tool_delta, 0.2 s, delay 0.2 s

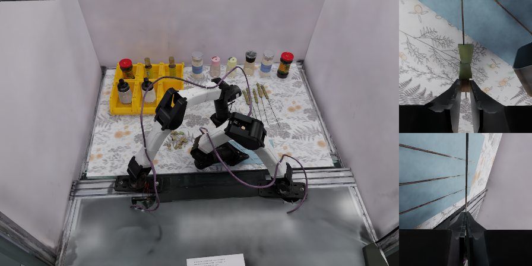R 201 1108 722, 75 43 51, 35 -90 26, 1. L 96 1094 863, 17 96 -21, -78 0 -63, 11. Camera 1155, 0 79 61, 100 0 0

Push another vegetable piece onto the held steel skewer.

R500500500500500500499 L526501508499500505497
